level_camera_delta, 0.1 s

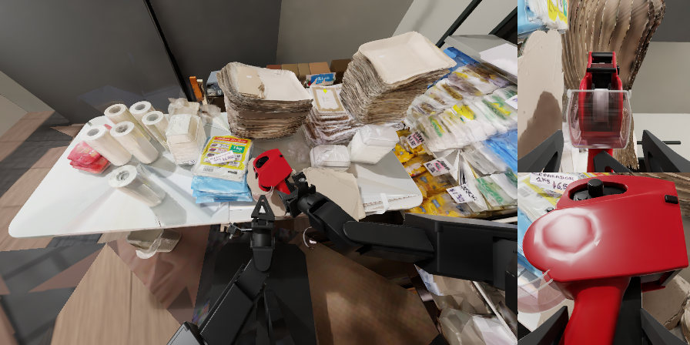R 97 465 204, -47 55 69, 82 -1 57, 52. L 16 468 160, 1 -1 100, -1 -100 -1, 60. Base. Camera 652, 1 86 51, 100 -1 0

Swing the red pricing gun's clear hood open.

R500500500500500500460 L498500501500499500501
